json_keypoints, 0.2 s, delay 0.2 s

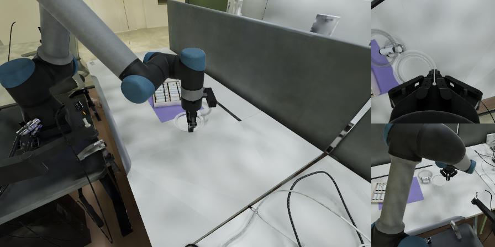R 498 -381 108, 0 1 -100, -42 -91 0, 4. Camera 218 -810 583, 38 64 -66, 86 -51 0
{"arm": {"points": [498.7, -381.4, 227.7, 503.1, -370.1, 107.8, 493.2, -391.4, 107.7]}}

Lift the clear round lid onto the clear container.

{"arm": {"points": [598.9, -320.7, 247.1, 603.2, -311.7, 127.1, 594.6, -330.1, 127.2]}}
